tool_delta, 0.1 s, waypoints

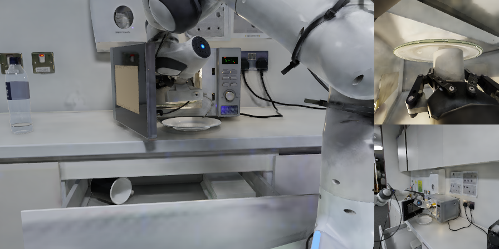R -102 113 1295, -42 44 79, -88 0 -47, 82. Camera 214, 0 18 98, 100 1 0

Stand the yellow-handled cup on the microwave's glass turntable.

R489498500499497499459
